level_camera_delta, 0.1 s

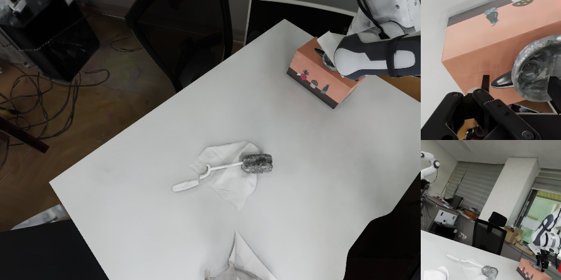R 461 578 577, 26 92 28, -39 -16 91, 70. Camera 722, 0 89 45, 100 0 0

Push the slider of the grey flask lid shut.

R487489510478493520501
